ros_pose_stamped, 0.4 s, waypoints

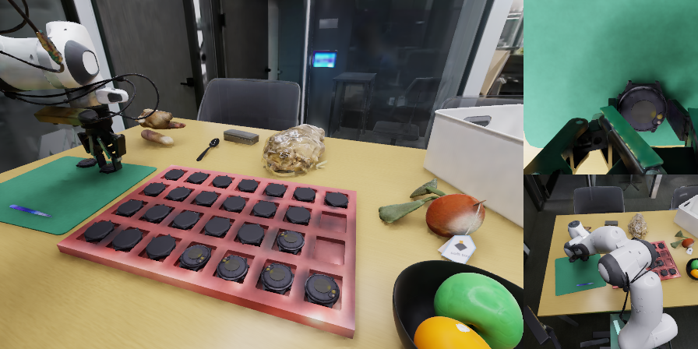R 540 342 18, -1 -1 -100, -15 99 -1, 48. Camera 156 -345 330, 78 41 -47, 46 -89 -2
pose: {position: {x: 0.5405, y: 0.3422, z: 0.0182}, orientation: {x: 0.076, y: -0.997, z: 0.006, w: 0.007}}
gripper: {position: 0.0485}

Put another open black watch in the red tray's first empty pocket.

pose: {position: {x: 0.5405, y: 0.3428, z: 0.0183}, orientation: {x: 0.075, y: -0.997, z: 0.004, w: 0.004}}
gripper: {position: 0.0060}
